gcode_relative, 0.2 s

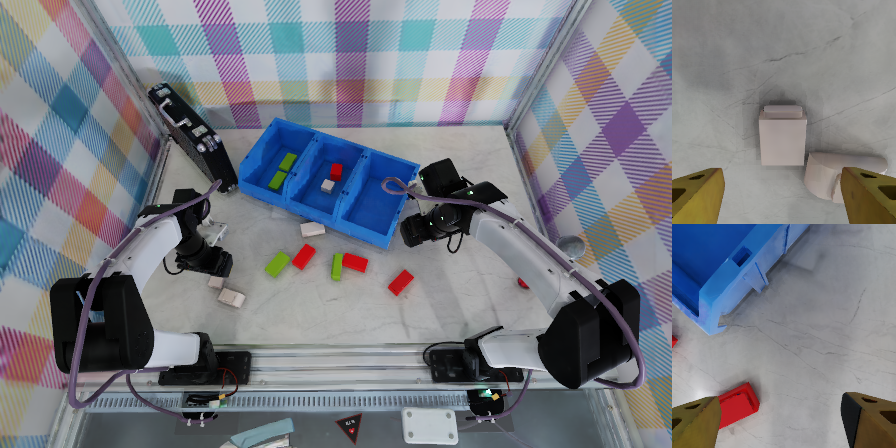R 277 -198 141, 31 10 -95, 34 -94 1, 64. L 220 315 64, 0 0 -100, -21 -98 0, 61. Camera -109 -2 852, 50 1 -87, -1 -100 -1

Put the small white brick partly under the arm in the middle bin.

T1 G91 G1 X0.0 Y0.0 Z0.0 A0.0 B0.0 C0.0 S63.8
T2 G91 G1 X0.0 Y0.0 Z0.0 A0.0 B0.0 C0.0 S61.6
